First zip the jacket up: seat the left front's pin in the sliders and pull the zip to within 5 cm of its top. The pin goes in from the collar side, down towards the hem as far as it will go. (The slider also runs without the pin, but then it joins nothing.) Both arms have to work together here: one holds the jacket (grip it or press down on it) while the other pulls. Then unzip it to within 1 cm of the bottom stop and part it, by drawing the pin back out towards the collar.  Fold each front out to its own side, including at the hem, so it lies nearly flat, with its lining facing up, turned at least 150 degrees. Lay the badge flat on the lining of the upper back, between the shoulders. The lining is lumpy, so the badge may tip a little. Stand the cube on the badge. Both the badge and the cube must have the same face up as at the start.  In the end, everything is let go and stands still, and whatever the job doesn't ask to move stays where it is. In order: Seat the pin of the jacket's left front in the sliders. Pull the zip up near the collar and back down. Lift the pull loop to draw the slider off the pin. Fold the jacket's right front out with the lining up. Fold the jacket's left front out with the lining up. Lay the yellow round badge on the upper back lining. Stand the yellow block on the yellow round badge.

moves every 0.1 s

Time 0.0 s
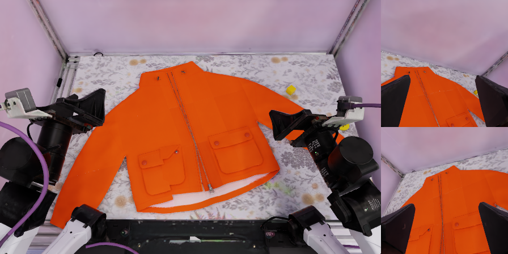C560 R559649353475502597587544522087 L442630354514484598584450480086

R500504501498501500500 L503505499498500501500
R500509501495501500500 L507511498496500501500
R500520502489503500500 L516525495490500503500
R500530504484505501500 L520537494485498505500
R500543506476508502500 L524553492478494508500
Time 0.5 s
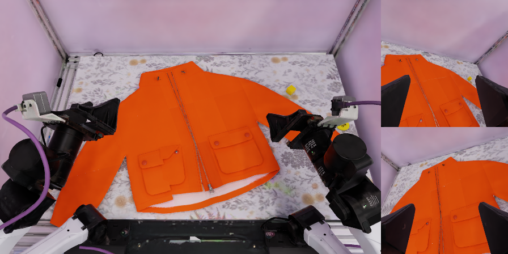C560 R558655353475512596588545517087 L451636351524493597582449476086

R502550506472510502500 L523565494473490510500
R504558506466513502494 L526578493467487513460
R505561505463515503494 L527583491465486514460
R505563504459516504495 L529583487463486512460
R506564504457517504500 L533582483462487510460
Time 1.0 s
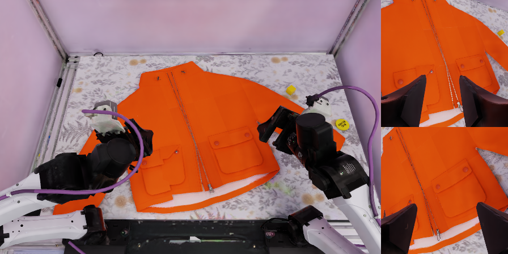C560 R558681357488556582588544483081 L470667347517539591593463499035

R505564503456518504500 L536582479460489508460
R501564501456517505500 L542581475458491506472
R498560499458515506500 L546578472458493505494
R497557499460515506500 L549572472459494503500
R497549500465514506500 L549564474462495502500
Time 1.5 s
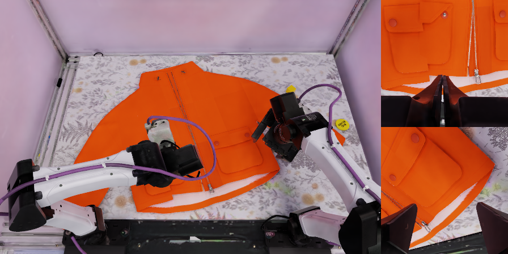C560 R559708358500591541582524447081 L485700340499577564597485519000

R495544501468513505500 L547560477464495502500
R496537501473511505500 L543549481470496500500
R496530501477510504500 L542540484475496499500
R497519501484508503500 L533525488482497497500
R497510500488506503500 L526514492487497497500
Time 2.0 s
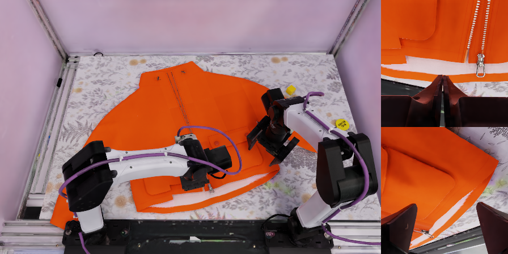C560 R558727359500600504573503432081 L500724332490595529597502525000

R498501500494504502500 L516502496492497497500
R499495500497503501500 L510495500496497497500
R500493500498503501500 L505493502498497498500
R500493500498503500500 L503492503499497498500
R500493499 L502493503
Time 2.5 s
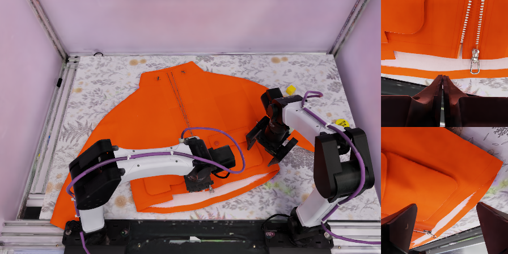C560 R558728359498600502572502431081 L503726331492597524597502526000

R500493499 L502492503
R501495498 L502493503
R501497497 L500495502
R501500497 L498497500
R500500498 L496499499
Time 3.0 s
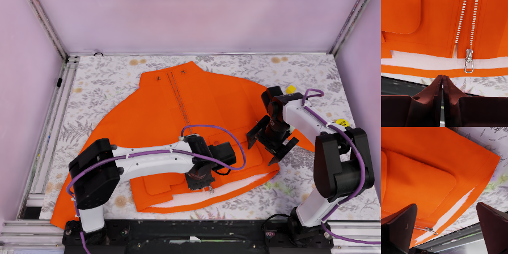C560 R558726359499600500571501429081 L504724332493597524596500528000

L497499499
hold
hold
hold
hold
R501504502 L495504503495503499500
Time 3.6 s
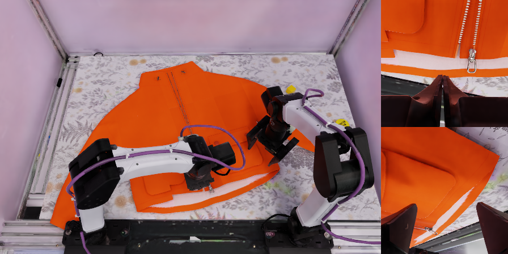C560 R558726359499600499570500429081 L503724332492597523596501528000

R502509502 L490509507490506497500
R504517504 L481517511483510496500
R505525504 L474525512478515495500
R506529503 L478526505480515495500
R505531501 L487525498485515496500
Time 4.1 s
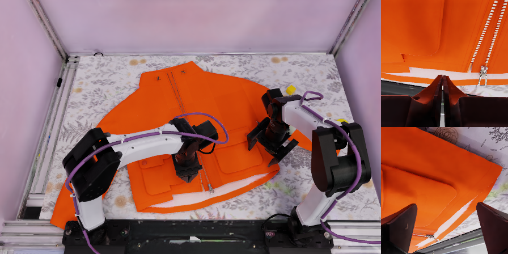C560 R559732360499600498569499428081 L496728339497600506597502525000

R504525500501497501500 L496524491491513497500
R502521501502497501500 L499524488494511499500
R502517500502497501500 L498524489496507500500
R501516499502497500500 L498525491497506501500
R501514498 L497525492497505501500
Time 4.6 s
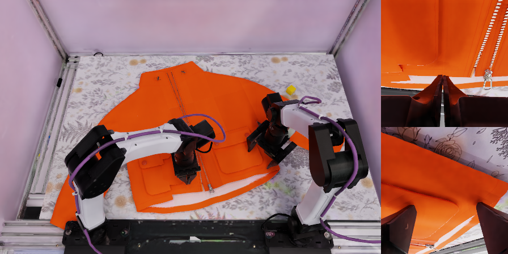C560 R559737361498600499569501428081 L496732339500600501598500519000

R502511497 L497525492497505501500
R502509496 L497521492498504501500
R502507495 L497517492498504501500
R502507494 L496514492498504502500
R502507494 L496513492498504502500
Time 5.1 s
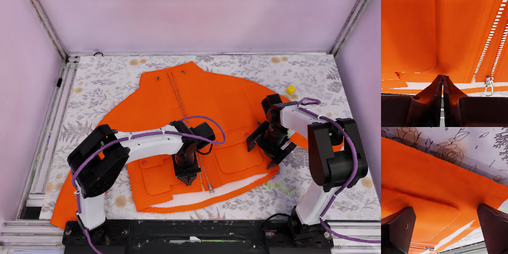C560 R559738361498600500569501428081 L496734339501600501598499518000

R502505495 L495513492498504502500
R502505496 L495513492498504502500
R502504497 L495511493498503502500
R502504497 L497507495498502501500
R502505497 L499504496
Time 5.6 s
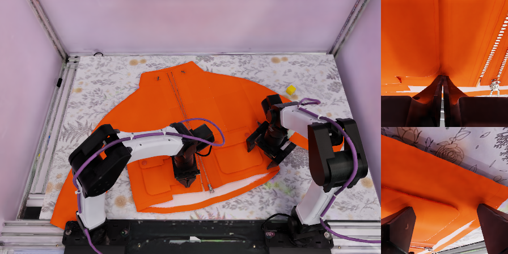C560 R559738361498600500570502429081 L495736338500600500599500516000

R502505497 L498504496
R502505497 L498504497
R502505497 L497504497
R502505497 L497504497
R502505497 L497504497
R502504497 L497504497
R502505497 L497504497
R502505497 L497504497
R502505497 L497504497
R502507497 L497505497
R502509497 L497506497
R502511497 L497506500
R502514497 L496506503
R502513497 L494506509
R502513497 L493506515
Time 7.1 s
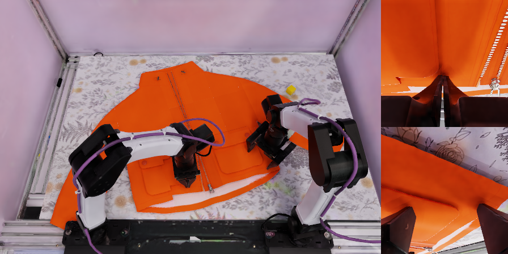C560 R559738361498600500570502429081 L496737338501600499599499514000

R502513497 L492506519
R502513497 L491506525500499503500
R502513497 L491506527502498503500
R502513497 L491506527503498504500
R502513497 L495506522504496504500
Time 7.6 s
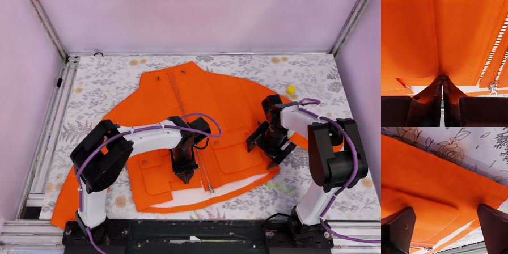C560 R559738361498600500571502429081 L495737341502600495599498514000

R502513497 L499506518504494504500
R502513497 L506506515504489504500
R502513497 L512506514504485503500
R502513497 L517506514505481503500
R502513497 L518506513505480503500
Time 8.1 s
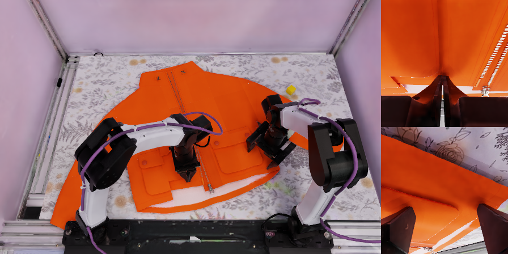C560 R559738361498600500571502429081 L496737342500600493597501523000

R502513497 L517506513505483502500
R502513497 L517506515506486501500
R502513497 L516506516507490500500
R502513497 L515506516508492499500
R502513497 L516506509508494498500
